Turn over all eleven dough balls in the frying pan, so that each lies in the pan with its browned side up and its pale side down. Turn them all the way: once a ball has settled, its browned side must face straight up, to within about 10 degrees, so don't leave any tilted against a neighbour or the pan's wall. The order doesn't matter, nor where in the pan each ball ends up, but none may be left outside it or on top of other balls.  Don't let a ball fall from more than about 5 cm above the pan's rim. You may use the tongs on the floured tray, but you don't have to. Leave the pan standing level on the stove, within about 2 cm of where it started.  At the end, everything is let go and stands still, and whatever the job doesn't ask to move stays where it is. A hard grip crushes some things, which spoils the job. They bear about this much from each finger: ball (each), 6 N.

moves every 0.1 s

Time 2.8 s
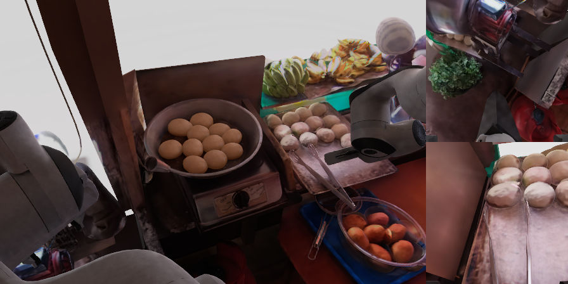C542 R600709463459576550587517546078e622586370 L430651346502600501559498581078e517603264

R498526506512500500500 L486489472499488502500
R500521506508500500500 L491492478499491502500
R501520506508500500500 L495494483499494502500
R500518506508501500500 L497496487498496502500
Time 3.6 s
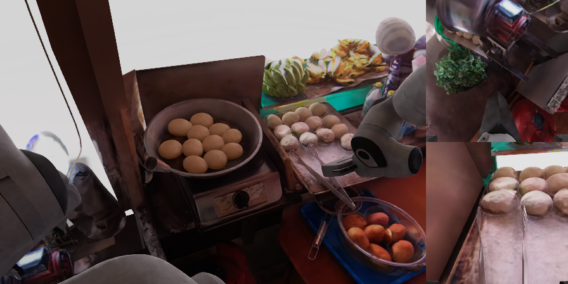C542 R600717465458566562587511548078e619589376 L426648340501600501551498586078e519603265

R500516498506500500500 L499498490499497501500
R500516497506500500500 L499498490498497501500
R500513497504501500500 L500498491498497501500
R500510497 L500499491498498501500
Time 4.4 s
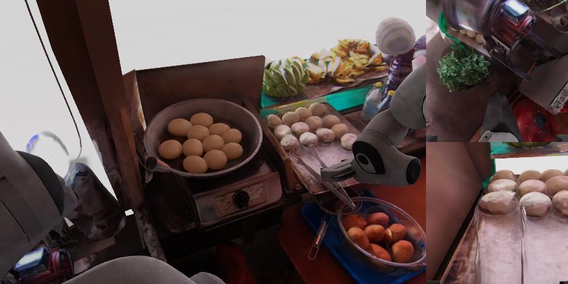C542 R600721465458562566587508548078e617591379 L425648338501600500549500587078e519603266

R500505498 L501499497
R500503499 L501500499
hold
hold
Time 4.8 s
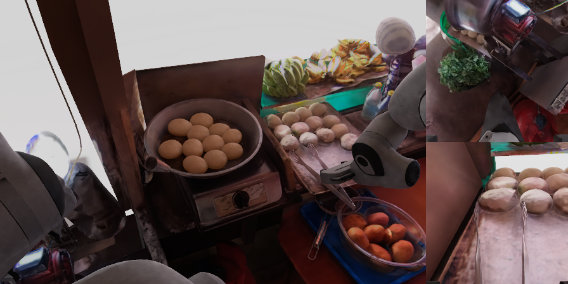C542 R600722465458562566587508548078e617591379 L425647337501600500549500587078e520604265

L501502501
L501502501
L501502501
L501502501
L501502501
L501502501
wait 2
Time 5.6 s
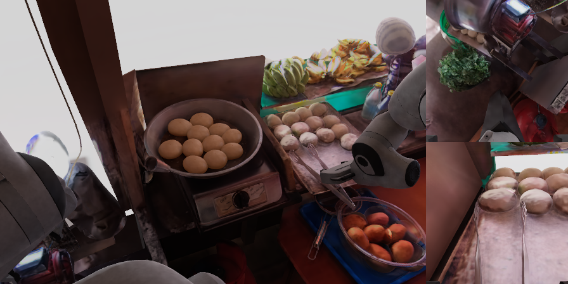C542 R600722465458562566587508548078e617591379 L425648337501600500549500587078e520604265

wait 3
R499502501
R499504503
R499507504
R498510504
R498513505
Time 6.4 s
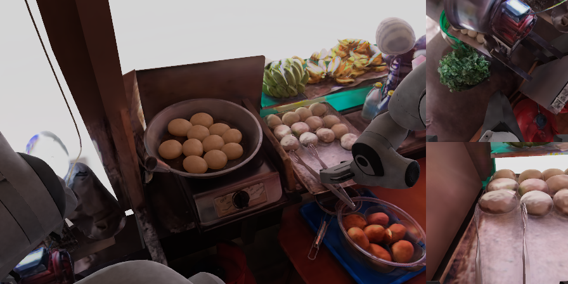C542 R600722465457561567587508548078e617591379 L425648337501600500549500587078e520604265

R498516506
R498517507
R498518507
R497518508499499498500
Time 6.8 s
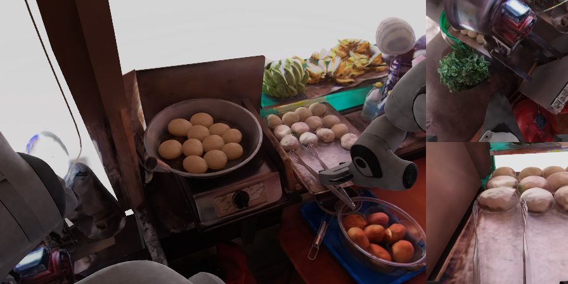C542 R599725466457561567587508548078e615593382 L425647337501600500549500587078e520604265

R497517507
R497517507
R497514506
R496514506
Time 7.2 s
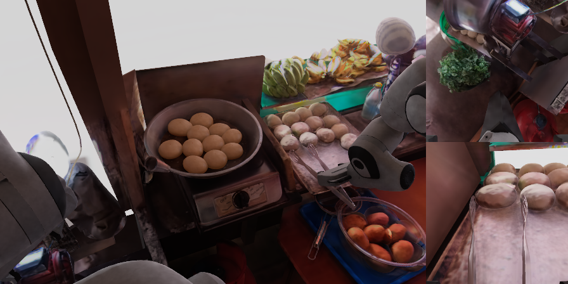C542 R599727467458561567587508548078e614595384 L425647338501600500549500587078e520604265

R495514507
R494515508
R494515508
R494516508
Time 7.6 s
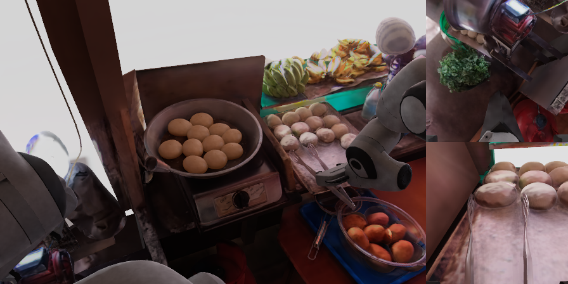C542 R598729469458561567587507548078e612596386 L425647338501600500549500587078e520604265

R495516508
R495515507
R495515508
R494515508
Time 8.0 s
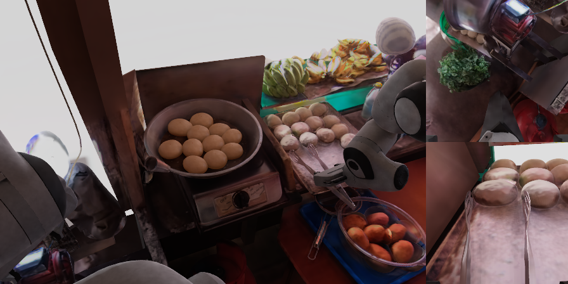C542 R598731470458561567587507549078e611598388 L425647338501600500549500587078e520604265

R494515509
R494515509
R494515509
R494513507e487512509
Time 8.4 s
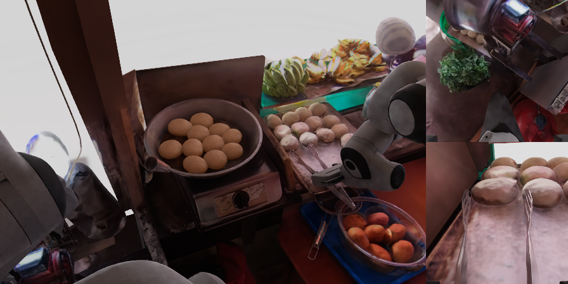C542 R597733472458561567587507549078e609600389 L425647338501600500549500587078e520604265

R494513508e487512508
R494513508
R495513509
R497512508
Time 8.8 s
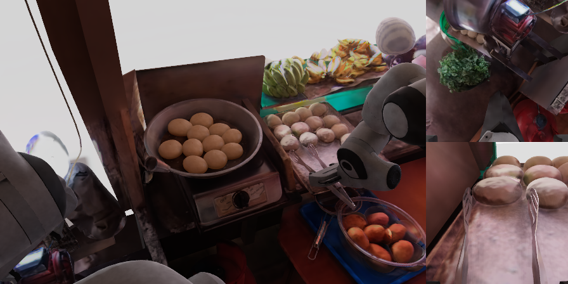C542 R595735474458561567586506550078e608602390 L425647338501600500549500587078e520604265

R498511508
R497511508
R497510507
R498510506
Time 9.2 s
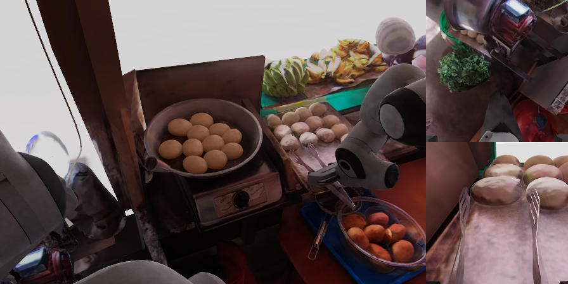C542 R594735475458561567586505550078e607603391 L425647338501600500549500587078e520604265

R498510504
R499510503
R499510503
R499510502
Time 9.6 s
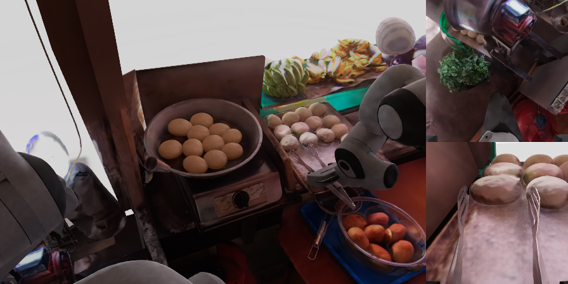C542 R594736475458561567587505550078e606604392 L425647338501600500549500587078e520604265

R499510502
R499510502
R499509502
R499509503
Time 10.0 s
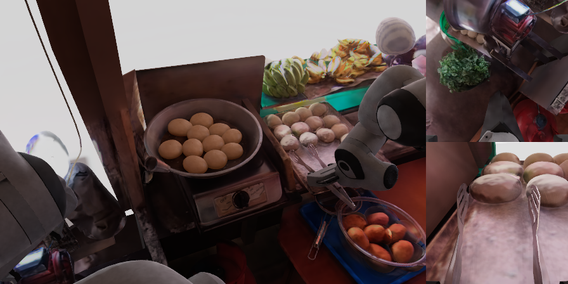C542 R594737475458561567587505550078e606604392 L425647338501600500549500587078e520604265

R498509503
R499509503
R499509502
R499508502
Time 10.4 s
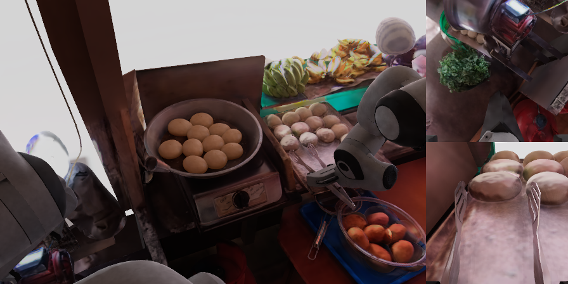C542 R594738476458562566587506549078e606605393 L425647338501600500549500587078e520604265

R499507501
R499507501
R499506501e491506502
R499506501e491506501
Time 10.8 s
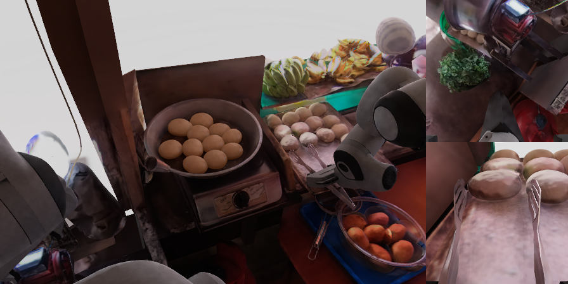C542 R594738476458562566587506549078e605605393 L425647338501600500549500587078e520604265

R499506501
R499507501
R500506501
R500506501
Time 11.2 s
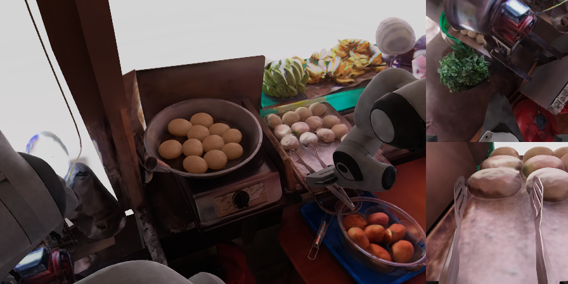C542 R594739476458562566587507549078e604606393 L425647338501600500549500587078e520604265

R500506501
R500500500
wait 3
R500499500
R500498500
hold
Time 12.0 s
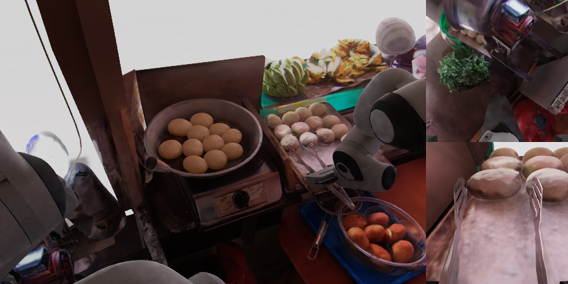C542 R594739476458562566587507548078e604606393 L425647338501600500549500587078e520604265

hold
R501499499500500500495
R501499499500500500495
R501499499500500500495
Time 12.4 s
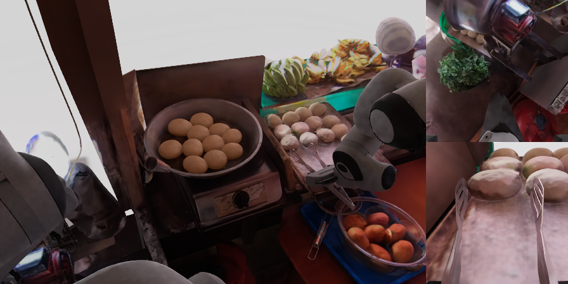C542 R594739476458562566587507548070e603606393 L425647338501600500549500587078e520604265

R501499499500500500495
R500499499500500500495
R500499499500500500495
R501499499500500500495
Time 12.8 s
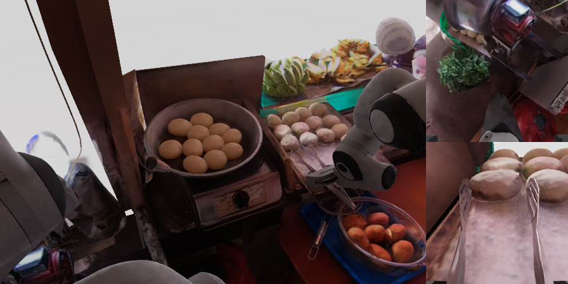C542 R594739476458562567587507548063e603606393 L425647338501600500549500587078e520604265

R501499499500500499495
R503500499500500499495
R502500499500500499495
R503500499
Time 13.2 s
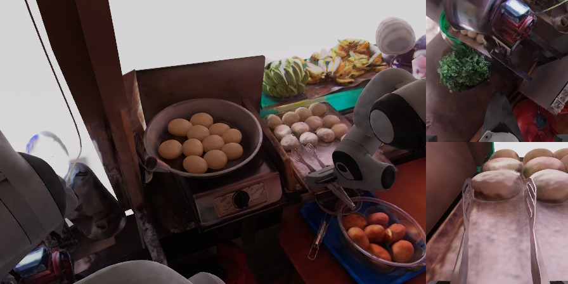C542 R594738476458562566587507549057e603606392 L425647338501600500549500587078e520604265

hold
R503500500
R503500500
R502500499
R503489499
R503479498
R504456496
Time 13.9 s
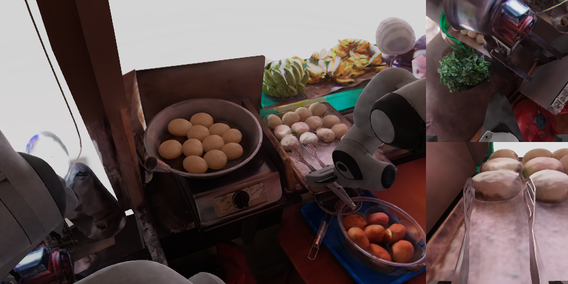C542 R595737476459563566588507548057e604604391 L425647338501600500549500587078e520604265

R503434495500499500500
R498417492495497501500
R493409488490495502500
R491430488491496502500
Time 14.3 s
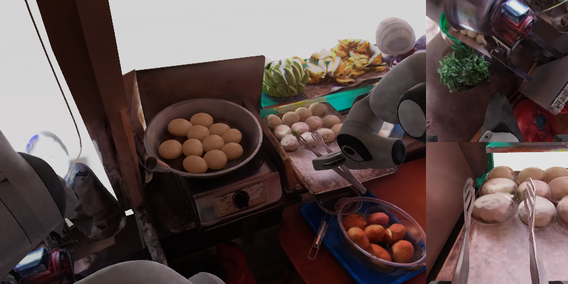C542 R597718476460568561587507549057e611595382 L425647338501600500549500587078e520604265

R489442488491496502500
R489454488488495501500
R489462489486494500500
R489462491486495500500
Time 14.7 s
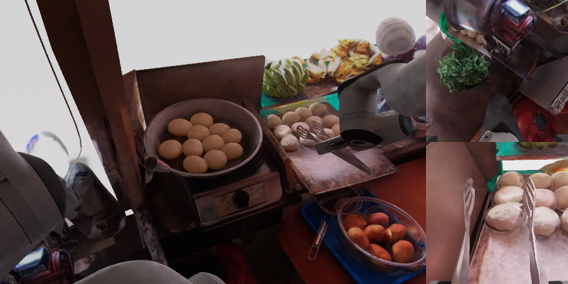C542 R595705475458576550585513551057e617588373 L425647338501600500549500587078e520604265

R488462491487495499500
R488462490487494499500
R487460489486493499500
R484459487485492499500
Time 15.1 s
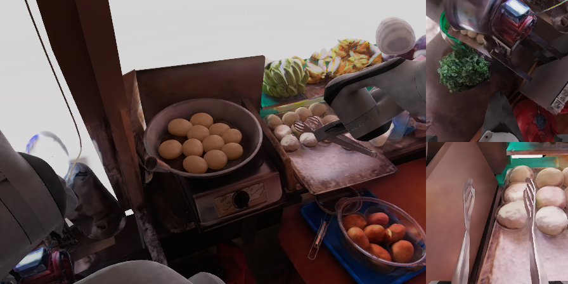C542 R591695475459584536583517554057e622585367 L425647338501600500549500587078e520604265

R480454487482489498500
R477449487481487496500
R468445491482484494500
R461442497485482493500
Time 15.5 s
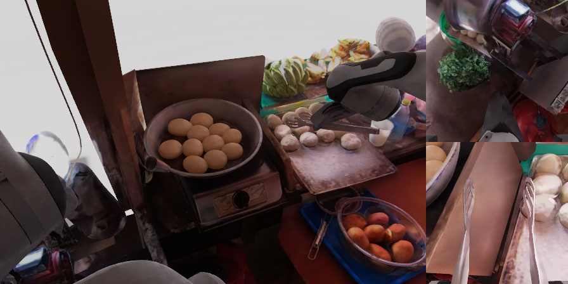C542 R584682471460590514575523562057e627583362 L425647338501600500549500587078e520604265

R452445501490479491500
R445450504494477490500
R443461505498478490500
R445471507500480490500
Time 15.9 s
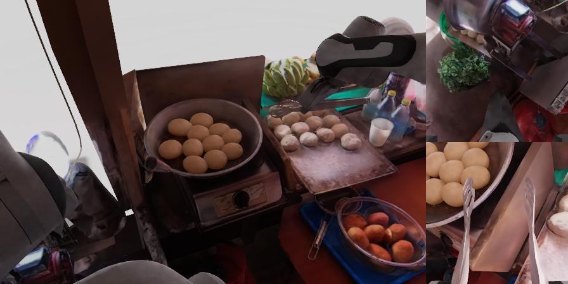C542 R570666471464593502561522576057e625583362 L425647338501600500549500587078e520604265

R450480509501482491500
R453484510502483491500
R454484511503482491500
R454483510503482492500
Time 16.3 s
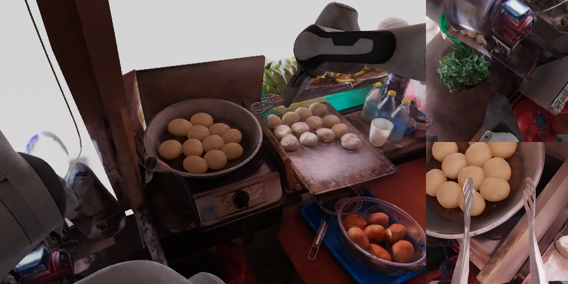C542 R556660472470596499549516585057e619585366 L425647338501600500549500587078e520604265

R453483510504481492500
R452483510505481492500
R452484510505481492500
R451484510505481493500
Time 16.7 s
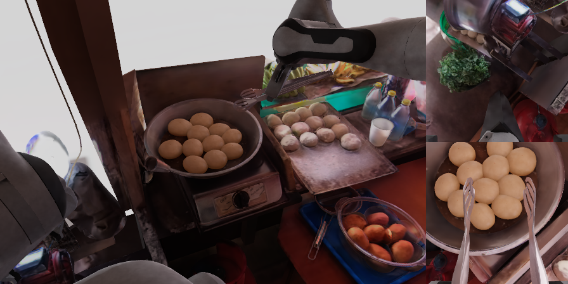C542 R543655474475597500535509593057e613588370 L425647337501600500549500587078e520604265

R451485510504481493500
R454486510504482493500
R463489510503486493500
R468490509503488493500
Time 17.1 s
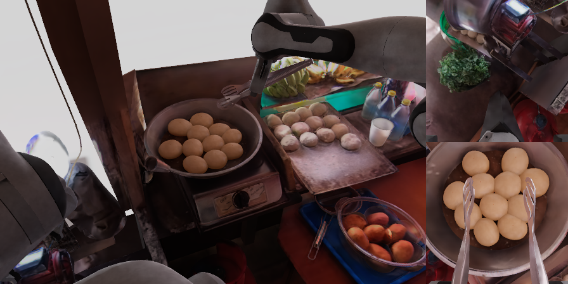C542 R530652475479598500521504598057e607592374 L425647337501600500549500587078e520604265

R473492508502489494500
R476492507502490494500
R479492506501491495500
R482493505501493495500
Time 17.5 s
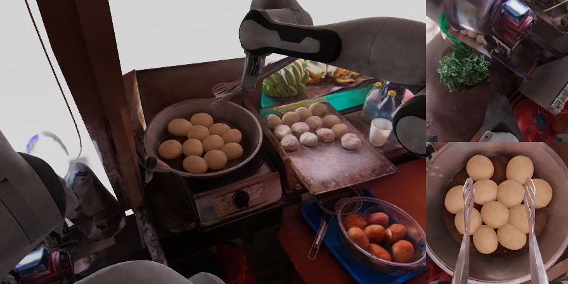C542 R524650477482598500513502599057e602595377 L425647337501600500549500587078e520604265

R484494504501494496500
R486495503501494496500
R487495503501494496500
R488495502501494496500
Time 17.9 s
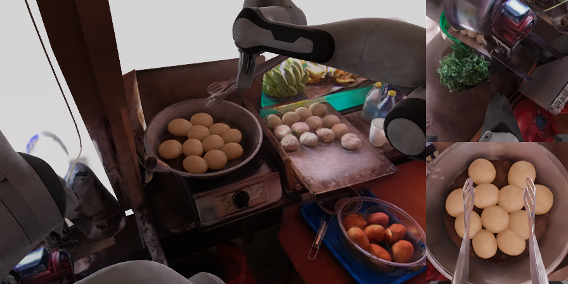C542 R521649477483598500510502600057e600598379 L425647337501600500549500587078e520604265

R489495502501495496500
R491496502501496496500
R494496501501497496500
R496497501501497497500
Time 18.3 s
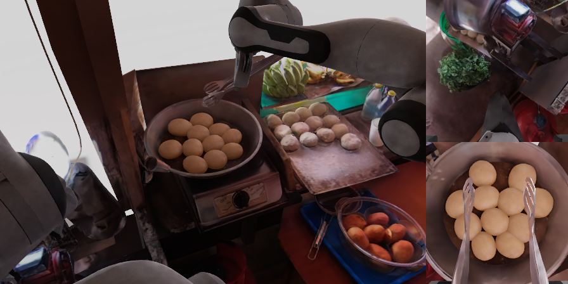C542 R519649478484599500508501600057e598599380 L425647337501600500549500587078e520604265

R497497500501497497500
R498497500500498497500
R498497500500498497500
R497498500500498498500
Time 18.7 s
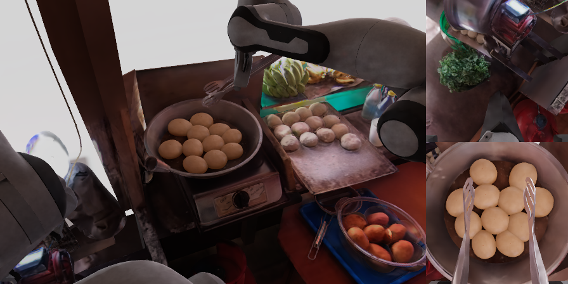C542 R519648478485599500507501600057e598600381 L425647337501600500549500587078e520604265

R497499501
hold
hold
hold
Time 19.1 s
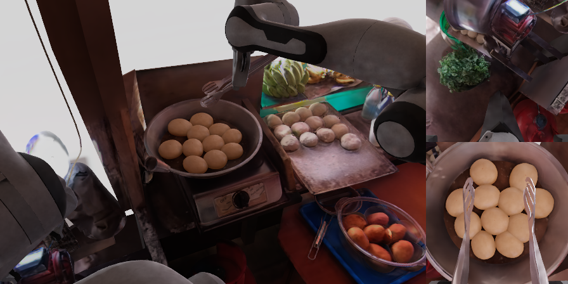C542 R518648478486599500506500600057e597600381 L425647337501600500549500587078e520604265

hold
R502499500
R502499500
R502499500
R502499499
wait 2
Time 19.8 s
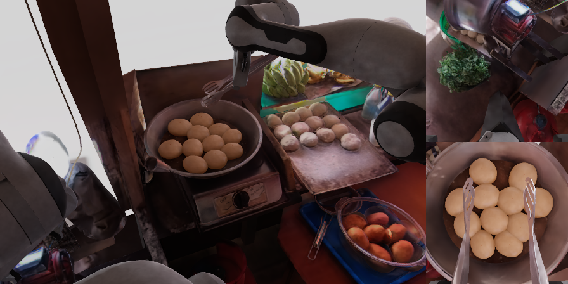C542 R518648478486599500506500600057e597601381 L425647338501600500549500587078e520604265

hold
hold
hold
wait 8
R501508497500498502500
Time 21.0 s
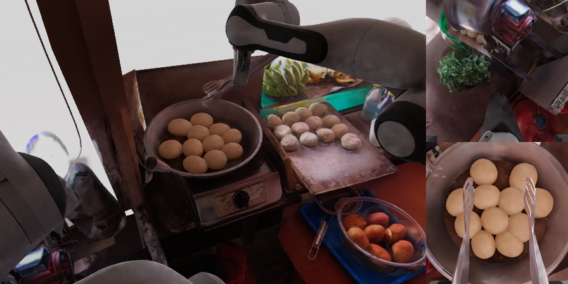C542 R518648478486599500506501600057e597600381 L425647338501600500549500587078e520604265

R501513495501497504500
R499525490501492506500
R498535484500488508500
R498529485499491508500
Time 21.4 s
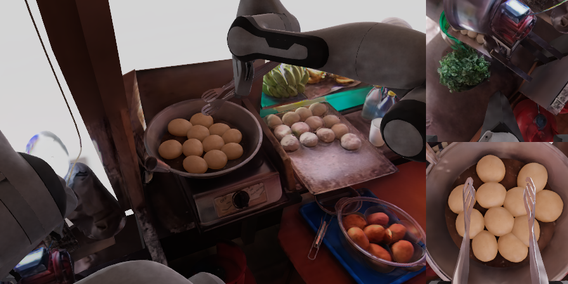C542 R518655475484599499496500600057e599598379 L425647338501600500549500587078e520604265

R497531484499490508500
R496533483499488509500
R496527486499490508500
R495531485499489509500
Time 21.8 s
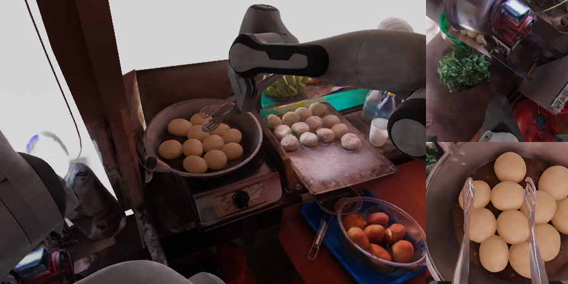C542 R517665470479598496484501599057e600597378 L425647338501600500549500587078e520604265

R494533485499488509500
R495528488499490508500
R495527489499492508500
R495524491499493508500
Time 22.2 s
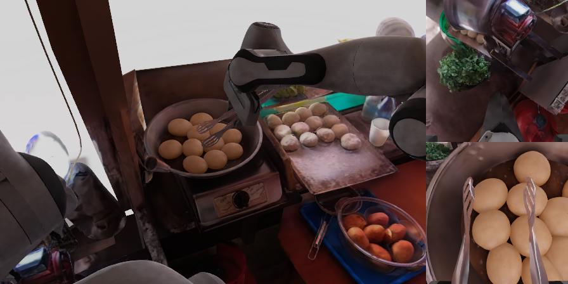C542 R516674466475596491472502596057e600596378 L425647338501600500549500587078e520604265

R494521493499493508500
R495519495499495507500
R495513498500497506500
R495511501500499505500
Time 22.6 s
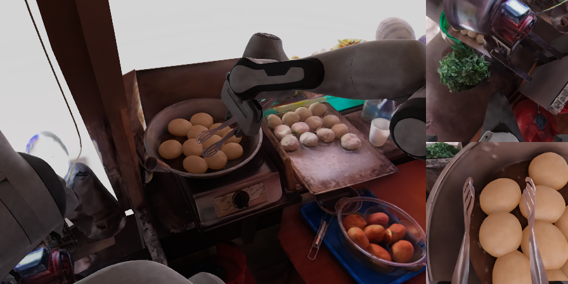C542 R516680463473595488465502594057e601596378 L425647338501600500549500587078e520604265

R495510503500500505500
R495510504499500505500e502504507
R495511504499500506500e501504508
R496512505499500506500
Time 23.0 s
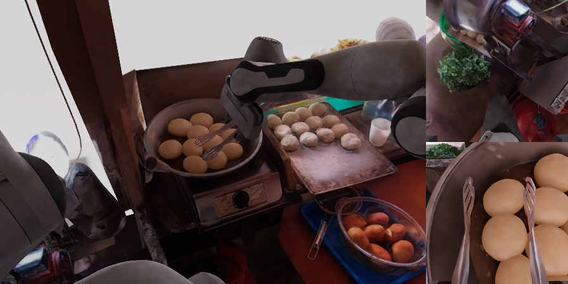C542 R516682461471595487463502593057e601596378 L425647338501600500549500587078e520604265

R496513506500500505500
R495512506500501505500
R494510506500501504500
R493507507500502504500
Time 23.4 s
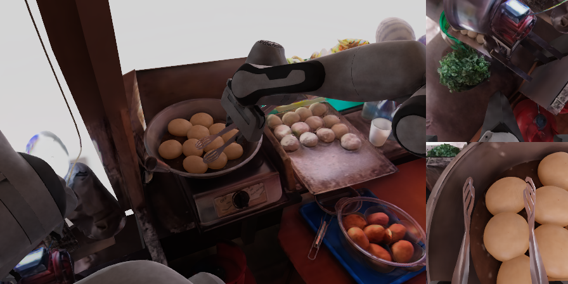C542 R516684461470594486461501592057e602596379 L425647338501600500549500587078e520604265

R493506508500502504500
R493505509500502504500
R494505508500502503500
R495505508
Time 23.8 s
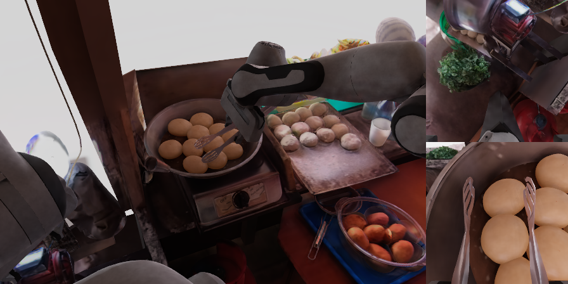C542 R516685461468594486462501593057e601597379 L425647338501600500549500587078e520604265

R496504506
R496501505
R497499504
R498497503
